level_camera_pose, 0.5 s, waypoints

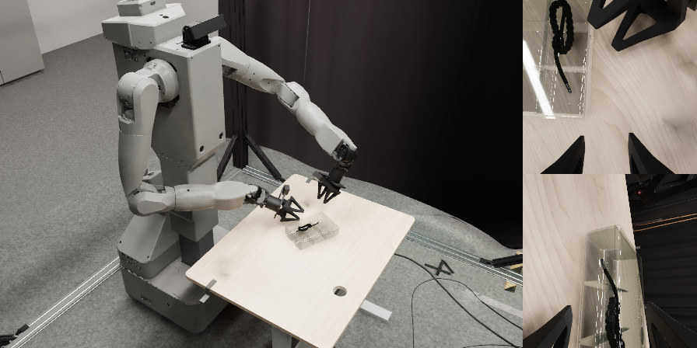R 154 1272 1567, 92 31 -24, 22 -92 -33, 59. L 253 1234 1622, -45 85 -29, -53 1 85, 34. Camera 1323, 0 56 83, 100 0 0
R539818642592531476522408467059 L563809656455585471447501585034

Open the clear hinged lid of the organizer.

R539816641592530476521408467060 L563809656456585471447501585035
